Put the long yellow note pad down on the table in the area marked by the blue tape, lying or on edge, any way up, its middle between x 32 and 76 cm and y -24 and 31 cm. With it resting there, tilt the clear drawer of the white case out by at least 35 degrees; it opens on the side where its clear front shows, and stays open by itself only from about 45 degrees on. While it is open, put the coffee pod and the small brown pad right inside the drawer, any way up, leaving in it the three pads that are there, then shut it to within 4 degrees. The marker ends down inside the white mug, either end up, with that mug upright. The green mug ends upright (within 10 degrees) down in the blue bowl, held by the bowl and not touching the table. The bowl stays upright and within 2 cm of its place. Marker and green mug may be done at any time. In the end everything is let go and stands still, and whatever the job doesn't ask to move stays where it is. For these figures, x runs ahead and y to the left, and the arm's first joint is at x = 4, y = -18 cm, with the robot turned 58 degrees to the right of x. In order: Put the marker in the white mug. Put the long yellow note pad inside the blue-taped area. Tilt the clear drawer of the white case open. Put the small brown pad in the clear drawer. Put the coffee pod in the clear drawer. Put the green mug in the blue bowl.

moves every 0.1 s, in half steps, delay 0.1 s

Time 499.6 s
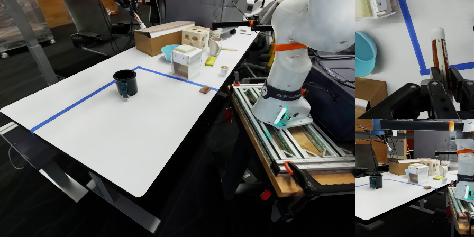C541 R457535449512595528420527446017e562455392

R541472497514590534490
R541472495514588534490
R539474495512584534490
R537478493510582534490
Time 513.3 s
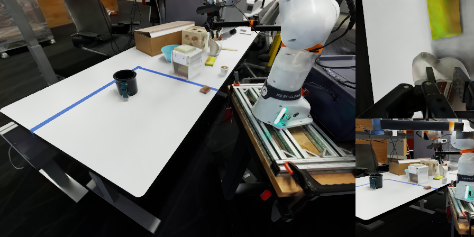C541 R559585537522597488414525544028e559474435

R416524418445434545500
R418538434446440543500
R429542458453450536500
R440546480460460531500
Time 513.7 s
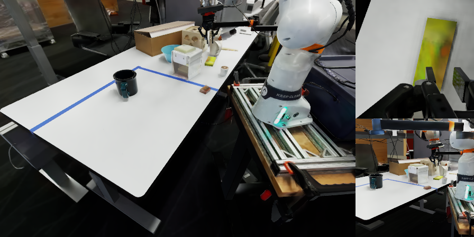C541 R548591523513593465401515505028e560477440

R456534494473474523500
R467516502481486518500
R473498502488492515500
R475488503492496515500
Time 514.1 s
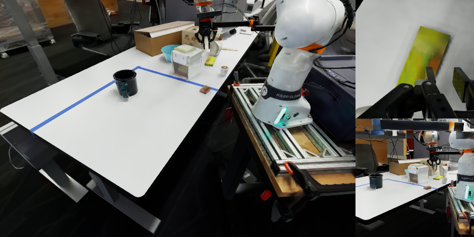C541 R545597522513590458401512494028e559483445

R476484501492496515500
R478486497492496515500
R484490498494498511500
R492496499497500508500
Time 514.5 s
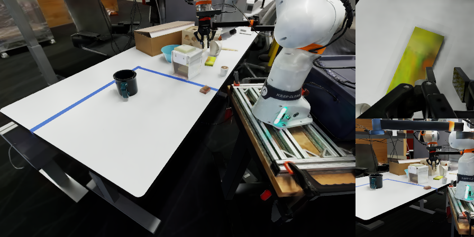C541 R543595522510590457401508493028e559484445

R496500499
hold
hold
hold
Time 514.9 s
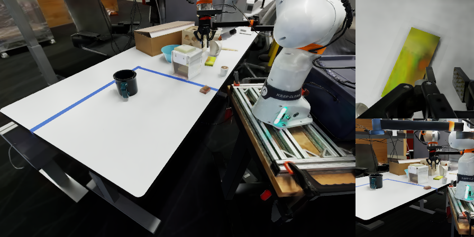C541 R543595522507589456400505493028e560484446

hold
hold
hold
R510512497500500498540
R521524495500500498540
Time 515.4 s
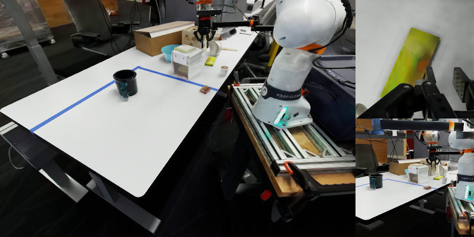C541 R542595522507589455400505493029e560484446

R531534492500498498540
R538542489502498498540
R540548489502498500539
R542548489504498501529
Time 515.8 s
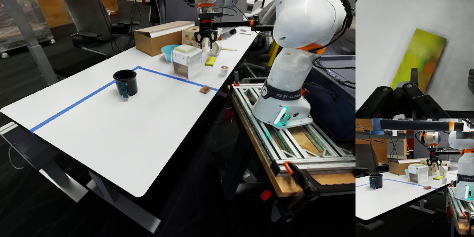C541 R546600521508588454400505492069e560485447

R538550487504498501520
R532550486506498501510
R522536489
R514534488
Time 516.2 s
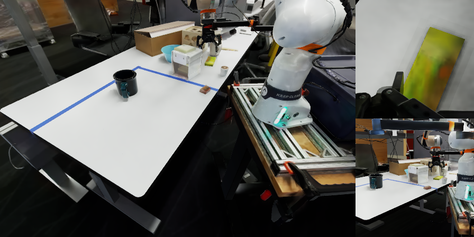C541 R551606519509588454400505492089e561486448

R510532487
R506532487
R504526488
R501524490
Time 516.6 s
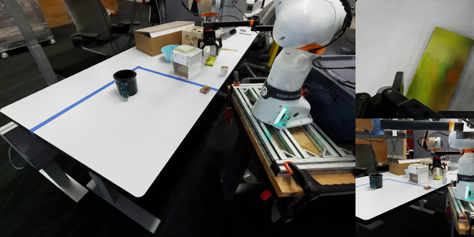C541 R552610518508588454400505492089e560487448

R501524490
R501524490
R502526488
R502526488
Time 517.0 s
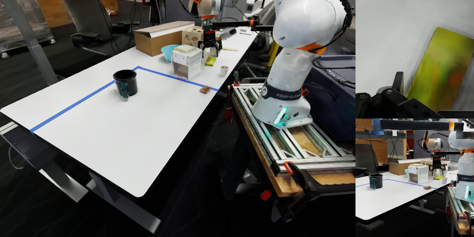C541 R552612517508588454400505492089e560487448

R501522490
R501516492
R501510496
R501508496
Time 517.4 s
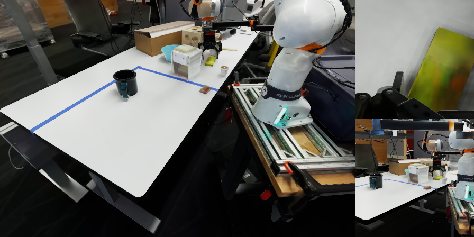C541 R552614516508588454400505492089e560488448

R501506496
R501506496
R501504494
R501500494
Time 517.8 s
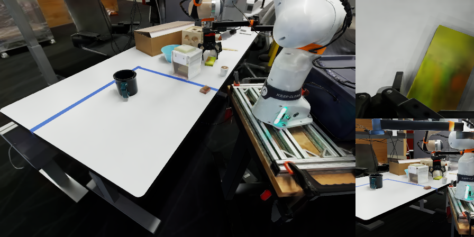C541 R552616516509589455401505491089e559488448

R501494496
R502490498
R502490498
R502492500
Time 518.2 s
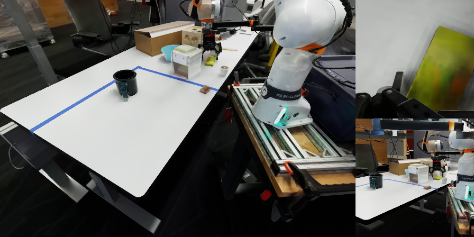C541 R552615516508589456401505491089e559487448

R500498500
hold
hold
hold
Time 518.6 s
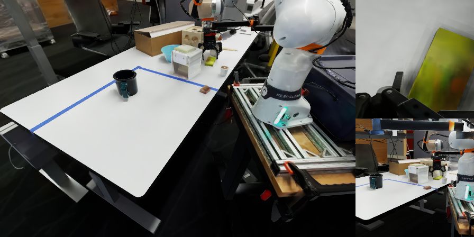C541 R552615516508589456400505491089e560486447

hold
hold
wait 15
R500500500498500500460
R500500498498500500460
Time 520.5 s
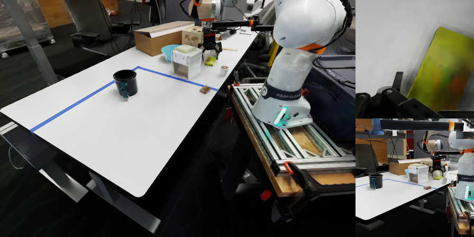C541 R552615516508590456401505491087e559487447

R500498498498500500460
R500498498498502500460
R501496496498502500460
R501498496498500500460
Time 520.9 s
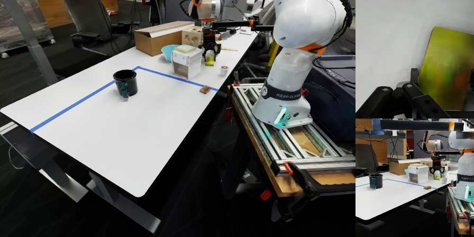C541 R552615516508590456401505491059e559487448

R501498496498500500460
R501498496498500500460
R501498496
hold
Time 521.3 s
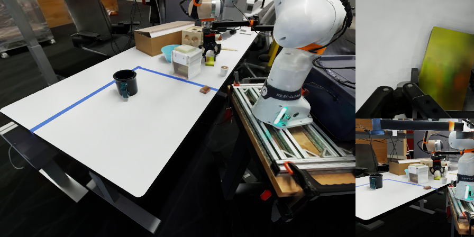C541 R552615516508589456401505491059e559487448

hold
hold
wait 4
R496466516
R490434531
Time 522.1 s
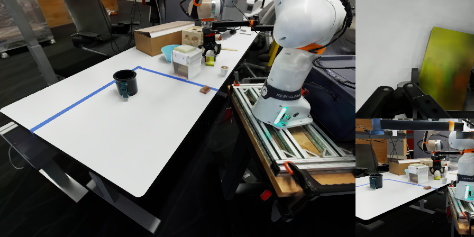C541 R552615516508589455401505491058e559487448

R470402530500494500490
R455382522498488500490
R436374497494478499490
R422374479492470499490
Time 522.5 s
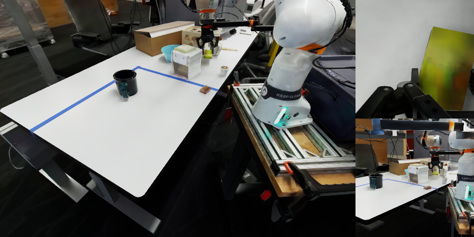C541 R545600520508588454401502487058e559485446

R412382464492464499490
R407388453492462501490
R409398441494464499490
R412406434496466499490
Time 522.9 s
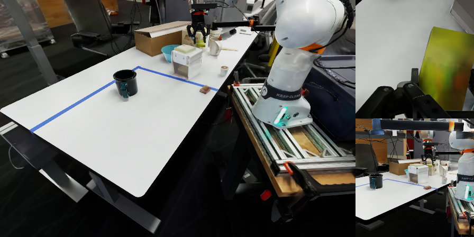C541 R531585515513586451404500474058e557482443

R426422432500472498490
R440436433502476498490
R450444435504480499490
R472462450504488497490
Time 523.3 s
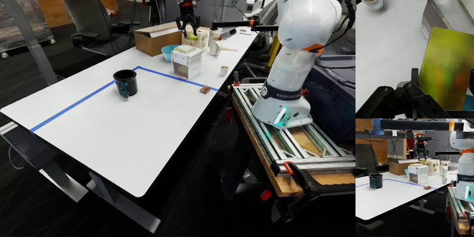C541 R516573504519585452409498459058e554478437

R475466444506490497490
R472466438507492495490
R463462426509492495490
R472468438509494495490
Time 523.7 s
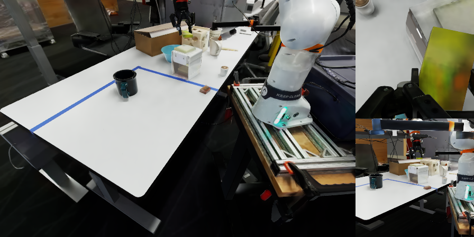C541 R509569498522586454411498455058e553475432

R471472433509494495490
R471474430511494495490
R464476424511494495490
R474482438510494497490
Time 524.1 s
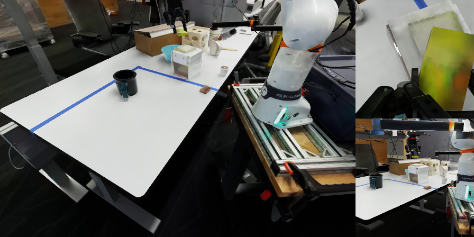C541 R502564488524586455413499452058e552472427

R472490436512494498490
R471498433514494498490
R464502424514494498490
R474502438512496498490
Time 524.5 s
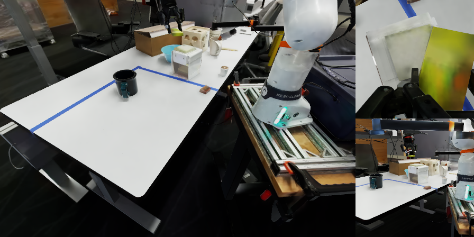C541 R497563480526587457414501449058e552469423

R476514436512496498490
R479524435512496500490
R476534426514494500490
R484528441512496500490
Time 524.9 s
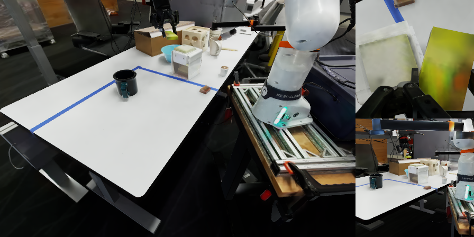C541 R491565471528587460415502447058e551467418

R488538442512496500490
R492548442512498500490
R492562438510498501490
R499548449510498501490
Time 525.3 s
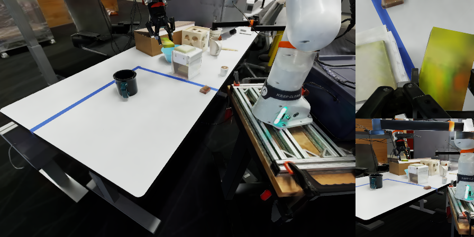C541 R486572461529588462417504445058e550466415

R499554449508498501490
R499560449508500501490
R497572445508500501490
R498560453508500503490
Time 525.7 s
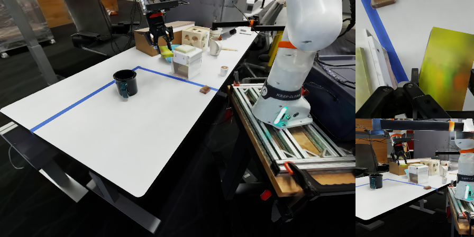C541 R485579455530588463418504443058e549467414

R496566453506500503490
R494572453506502503490
R491582446506502503490
R492568455506502503490
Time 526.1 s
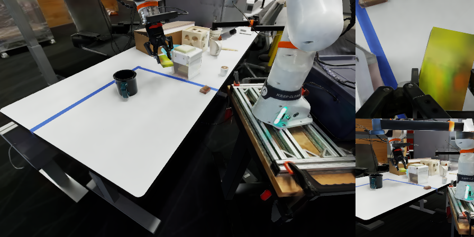C541 R485590448531588464419505442058e547468412

R492574457
R491576460503502504490
R491578462503504504490
R494564471
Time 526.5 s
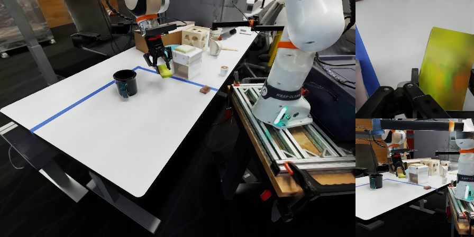C541 R484599444531588464419505442058e544470412

R495556479
R496548485
R495544489
R497538490
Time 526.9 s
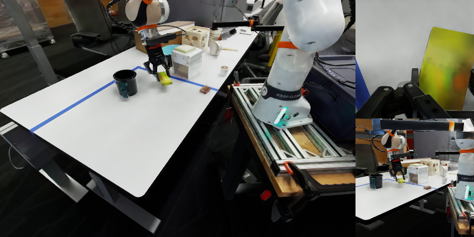C541 R484607442531588464418505443058e541473413

R497534490
R495530489
R495528489
R495528489
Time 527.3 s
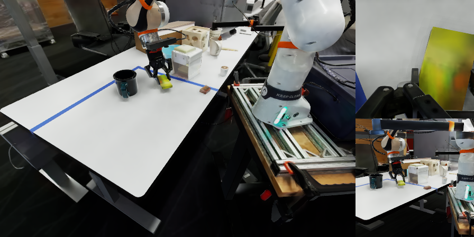C541 R484611442531588464418506443058e539475413

R495528491
R495526491
R495520491
R495514491
